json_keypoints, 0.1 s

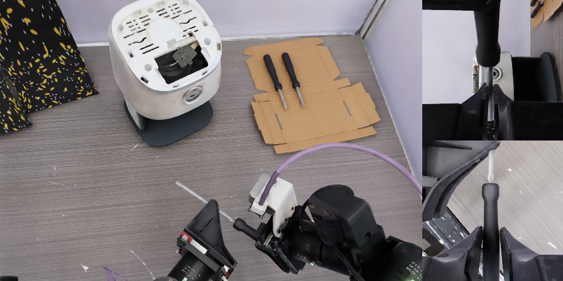R 167 -134 210, 42 60 -68, 82 -57 0, 19. L 220 -55 203, 78 -63 -1, 0 2 -100, 6. Camera -2 2 866, 47 -7 -88, -3 -100 7
{"right": {"points": [116.4, -206.3, 291.9, 150.5, -122.8, 210.4, 182.7, -145.0, 210.5]}, "left": {"points": [126.4, 20.5, 204.7, 220.0, -54.3, 190.2, 220.0, -54.8, 216.4]}}

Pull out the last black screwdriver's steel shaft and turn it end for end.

{"right": {"points": [116.6, -206.4, 291.9, 158.4, -128.3, 210.4, 174.9, -139.6, 210.5]}, "left": {"points": [126.7, 18.7, 204.3, 216.9, -60.2, 192.4, 216.9, -60.7, 212.4]}}
